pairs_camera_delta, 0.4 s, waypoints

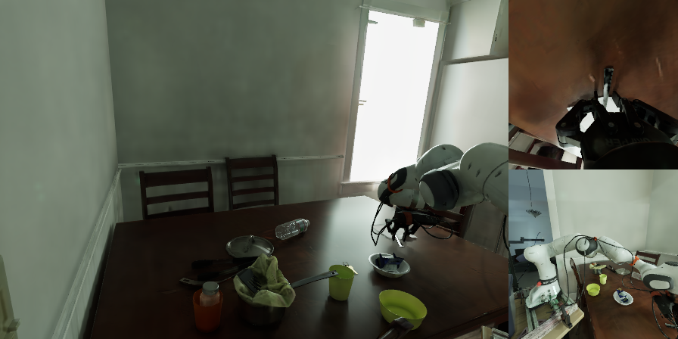R 647 307 1259, 2 91 42, -98 -5 17, 37. Camera 575, 4 -97 -23

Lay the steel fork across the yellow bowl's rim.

position x=+1 y=+2 z=+8 rotation rx=+2.0 ry=-1.1 rz=+0.5 grip=-37
